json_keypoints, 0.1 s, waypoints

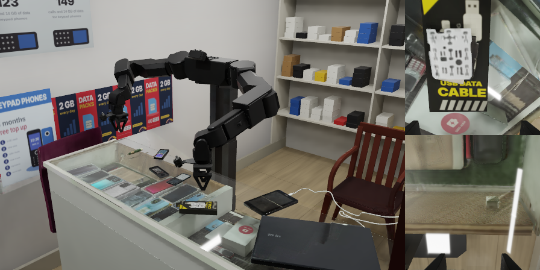R 440 -350 101, 0 0 -100, 1 -100 0, 35. L 625 395 107, -2 2 -100, -78 -63 0, 63. Base. Camera 1605 1243 772, -71 -62 -34, -66 76 0
{"right": {"points": [440.5, -349.3, 221.3, 440.1, -322.1, 101.2, 440.5, -377.4, 101.4]}, "left": {"points": [627.3, 393.2, 227.2, 592.4, 369.4, 107.5, 657.2, 421.5, 107.1]}, "base": [0.0, 0.0, 0.000]}

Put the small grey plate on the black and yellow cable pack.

{"right": {"points": [440.8, -348.4, 220.9, 439.8, -321.1, 100.7, 440.4, -376.9, 101.0]}, "left": {"points": [627.4, 391.9, 230.4, 592.4, 367.9, 110.6, 657.4, 420.6, 110.3]}, "base": [0.0, 0.0, -0.001]}
